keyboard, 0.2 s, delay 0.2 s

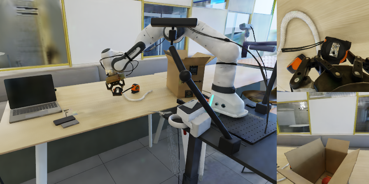R -163 438 1284, 18 95 26, -95 23 -20, 72. Camera 496, 0 33 95, 100 0 0

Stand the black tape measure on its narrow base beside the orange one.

> a8 r6 w20 i8 e1 j1 x41
